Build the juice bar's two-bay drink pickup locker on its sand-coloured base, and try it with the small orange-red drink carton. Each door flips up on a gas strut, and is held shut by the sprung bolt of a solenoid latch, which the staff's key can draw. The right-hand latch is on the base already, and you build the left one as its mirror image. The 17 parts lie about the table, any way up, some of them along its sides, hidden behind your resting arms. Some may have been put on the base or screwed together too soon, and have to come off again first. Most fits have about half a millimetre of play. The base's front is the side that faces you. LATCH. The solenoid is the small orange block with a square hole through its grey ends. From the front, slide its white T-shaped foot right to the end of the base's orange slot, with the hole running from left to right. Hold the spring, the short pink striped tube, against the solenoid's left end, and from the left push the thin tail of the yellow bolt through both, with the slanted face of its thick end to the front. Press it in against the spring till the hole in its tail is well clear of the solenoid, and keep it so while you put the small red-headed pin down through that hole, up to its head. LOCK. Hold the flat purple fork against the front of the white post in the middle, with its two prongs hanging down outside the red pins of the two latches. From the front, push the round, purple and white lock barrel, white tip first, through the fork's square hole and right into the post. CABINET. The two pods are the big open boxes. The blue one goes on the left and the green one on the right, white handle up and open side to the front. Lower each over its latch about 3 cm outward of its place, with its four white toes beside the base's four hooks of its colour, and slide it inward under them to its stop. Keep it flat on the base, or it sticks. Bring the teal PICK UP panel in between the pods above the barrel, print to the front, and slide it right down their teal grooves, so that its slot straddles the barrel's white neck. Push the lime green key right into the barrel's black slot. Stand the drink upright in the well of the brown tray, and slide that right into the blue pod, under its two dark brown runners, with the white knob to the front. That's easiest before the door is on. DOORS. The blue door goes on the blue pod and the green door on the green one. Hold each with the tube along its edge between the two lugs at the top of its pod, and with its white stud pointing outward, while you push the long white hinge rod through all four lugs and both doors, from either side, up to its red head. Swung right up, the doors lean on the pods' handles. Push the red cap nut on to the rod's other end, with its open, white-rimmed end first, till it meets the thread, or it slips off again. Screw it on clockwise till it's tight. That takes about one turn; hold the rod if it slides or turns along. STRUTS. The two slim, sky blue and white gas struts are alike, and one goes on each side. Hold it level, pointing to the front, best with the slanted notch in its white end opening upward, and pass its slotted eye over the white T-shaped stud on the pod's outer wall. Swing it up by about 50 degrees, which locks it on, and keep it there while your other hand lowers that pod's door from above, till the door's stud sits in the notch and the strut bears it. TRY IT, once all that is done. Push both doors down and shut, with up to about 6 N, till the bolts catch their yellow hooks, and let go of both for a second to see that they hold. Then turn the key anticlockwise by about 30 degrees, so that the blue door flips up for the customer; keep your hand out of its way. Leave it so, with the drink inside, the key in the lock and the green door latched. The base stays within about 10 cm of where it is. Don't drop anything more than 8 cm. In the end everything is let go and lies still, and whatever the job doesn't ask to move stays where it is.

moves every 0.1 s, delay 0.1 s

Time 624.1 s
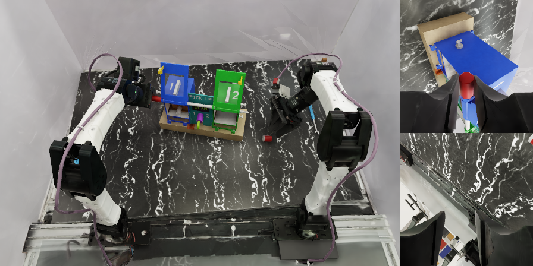C559 R558704369438577485573564524043 L454696402503583556517445582017

R509519517529473495500
R510520518528473495500
R510519521529473496500
R510518522529473496500
R510520522529473496500
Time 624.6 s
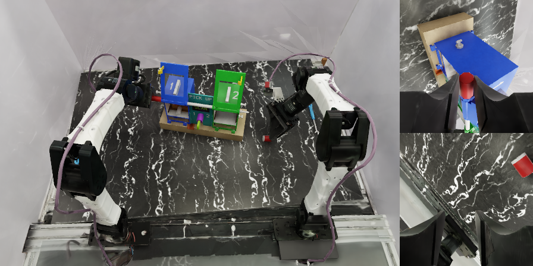C559 R560712371442580487561554558043 L454696402503583556517445582017

R510520523528473495500
R509520524529473495500
R509518525529473495500
R509519525529473496500
R509517526529473496500
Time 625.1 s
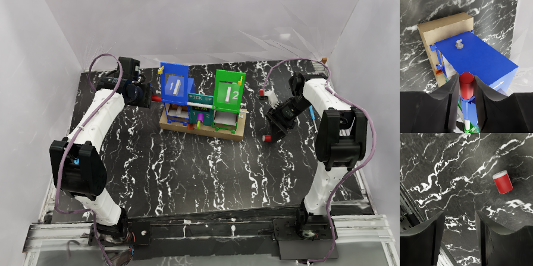C559 R562720374445583489545541580043 L454696402503583556517445582017

R509516527529474496500
R508509524524480496500
R508507524523481496500
R508505523522483496500
R508506521521484496500
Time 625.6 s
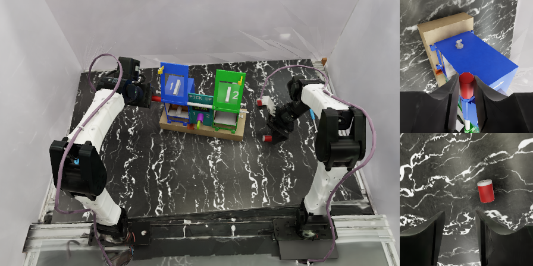C559 R563727378447584493524523594043 L454696402503583556517445582017

R507503519518487496500
R507501520518488496500
R507500520517488496500
R508502519517488496500
R508502518517488496500
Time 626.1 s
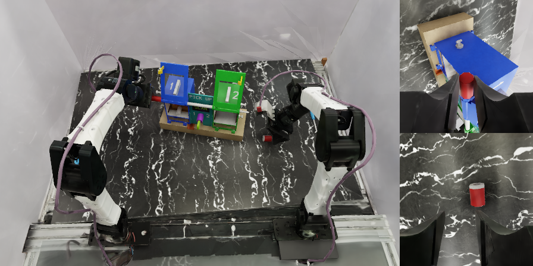C559 R564731380447585495513514598043 L454696402503583556517445582017

R507501517515490496500
R506498516513492496500
R505495516512494496500
R505495514511496496500
R505494513510496497500
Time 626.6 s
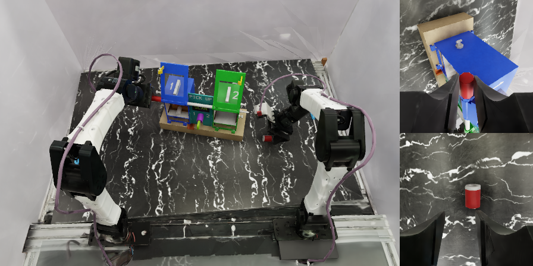C559 R564732381448585496507509599043 L454696402503583556517445582017

R506494512509497497500
R505493511508497497500
R503493509507498498500
R501495506504499499500
R501498503
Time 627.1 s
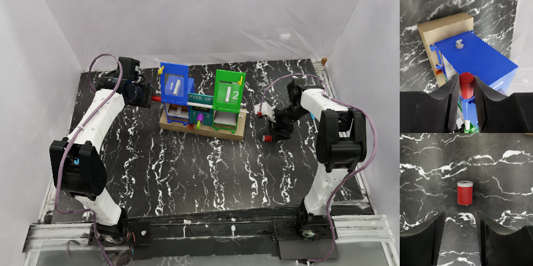C559 R565731384450587502504500600043 L454696402503583556517445582017

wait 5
R496510500
R493516500
R491522500499501501500
R492523498498502501500
R491523498497502502500
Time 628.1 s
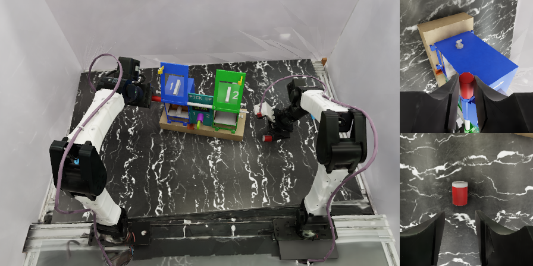C559 R565733385450587504503497600043 L454696402503583556517445582017

R492521499497502502500
R492520499497502502500
R492519497496502502500
R492516496496501502500
R492516496496501502500
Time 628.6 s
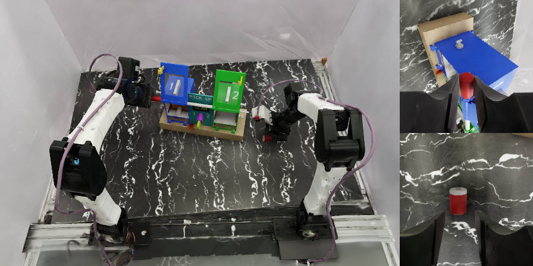C559 R564737385450587505504497600043 L454696402503583556517445582017

R492516496496501502500
R492516495496501502500
R493514494496502502500
R494512494496502502500
R494510495496502501500
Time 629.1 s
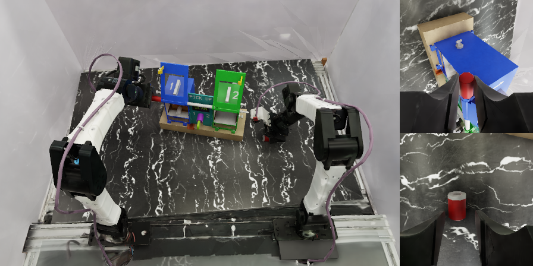C559 R563739386450587505504497600043 L454696402503583556517445582017

R494509495496501501500
R494508495496501501500
R496508495496501501500
R498506496497501501467
R499503498499501501467
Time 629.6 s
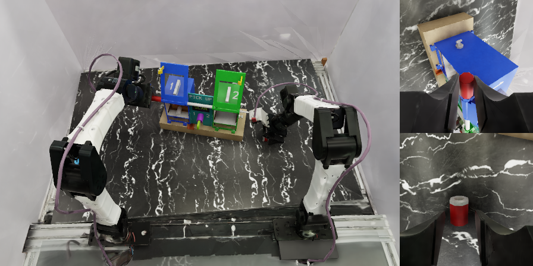C559 R562741385450587503505499600035 L454696402503583556517445582017

R499501498499500501475
R499501497499500501488
R499501497499500501488
R499501497499500501488
R499501497
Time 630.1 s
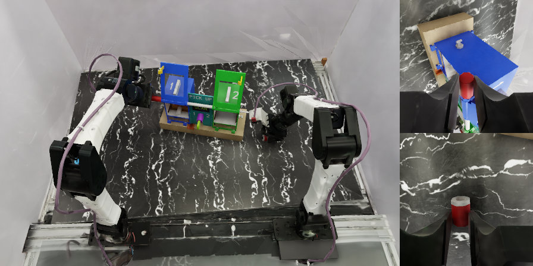C559 R562741385450586503505499600023 L454696402503583556517445582017

R499501497
R499501497
R499501497
R499501497
R499501497
R499501497
R499501497
R499501497
R499501497
R499501497
R500501497
R500501497
R500501497
R500501497
R500501498
R500501497
R500488497
R500475497
R500468494
R501460494
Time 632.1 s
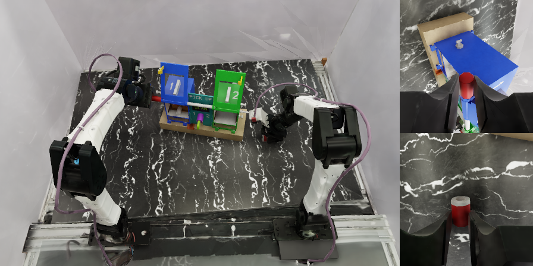C559 R562741383449586500505503600023 L454696402503583556517445582017

R501456497504499500490
R501454500506499500490
R500454499506500500490
R500455496506500500490
R498452491506500499490
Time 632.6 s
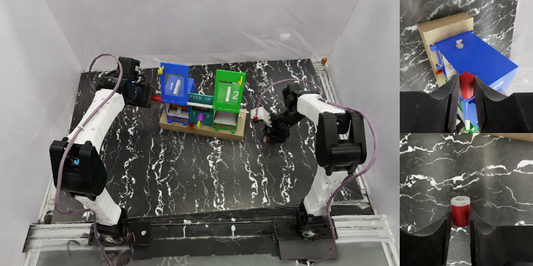C559 R562732378449586499505505600023 L454696402503583556517445582017

R496448487506501499490
R486446480505504499490
R478447474503506499490
R469458473502510499490
R465470474500513498490
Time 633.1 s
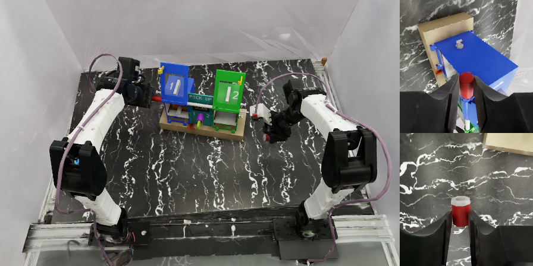C559 R555716370448585504507500600023 L454696402503583556517445582017

R467480479500515497490
R466485489502517496490
R466487497504519496490
R465487501506520497490
R464487504507521498490
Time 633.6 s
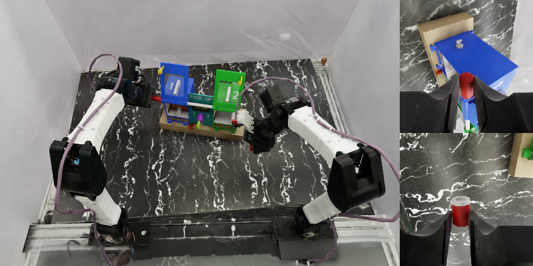C559 R539714358451587503519507598023 L454696402503583556517445582017

R462487506508521498490
R465486509509520499490
R463490511510521499490
R461493515509522500490
R469494518509519500490
